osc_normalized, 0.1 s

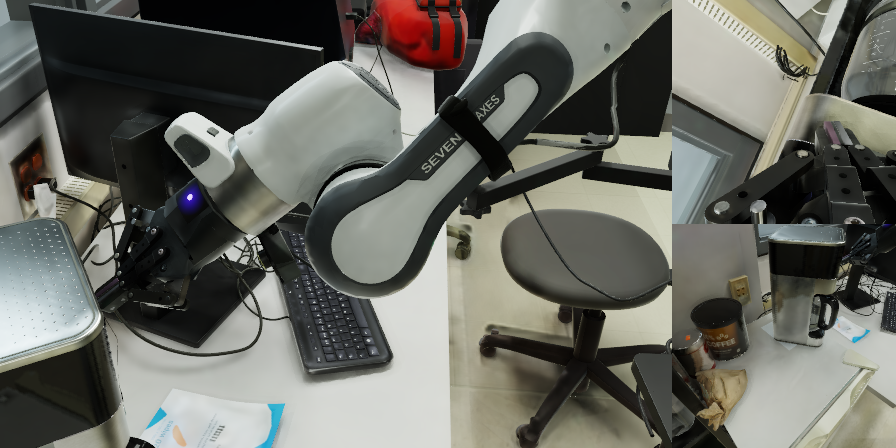R 820 -84 271, 75 19 -63, -50 78 -37, 0. Camera 540 460 711, 8 -85 -53, -100 -9 0

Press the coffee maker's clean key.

[0.009, 0.007, -0.001, 0.000, 0.000, 0.000, 1.00]
